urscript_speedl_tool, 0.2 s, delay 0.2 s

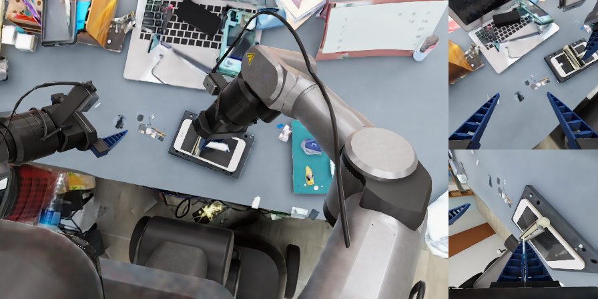R -151 806 104, -60 71 -36, 72 68 15, 2. L -358 765 169, 43 81 39, 67 0 -74, 100. Camera 863, -13 98 12, 99 13 0

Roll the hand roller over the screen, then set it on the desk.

speedl(in_tool([0.012, -0.007, 0.005, 0.00, 0.00, 0.00]), a=5) # right
rq_move(255) # right
speedl(in_tool([0.000, 0.000, 0.000, 0.00, 0.00, 0.00]), a=5) # left
rq_move(0) # left
